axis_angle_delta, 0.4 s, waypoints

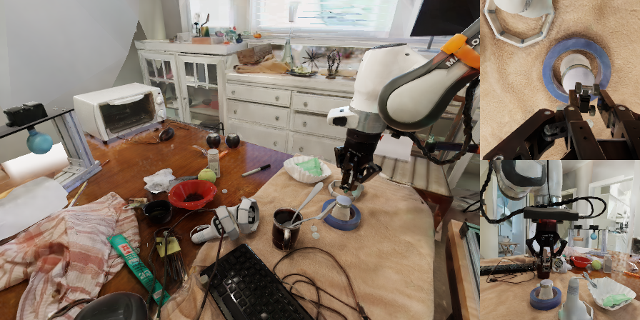R 398 -81 127, 0 0 -100, -82 57 -1, 23. Camera 362 531 528, 46 -72 -51, -85 -53 -1

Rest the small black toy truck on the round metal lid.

position: 0.3 0.0 -0.1; rotation: 0.73 0.69 0.03 0.1; gripper: 0.0
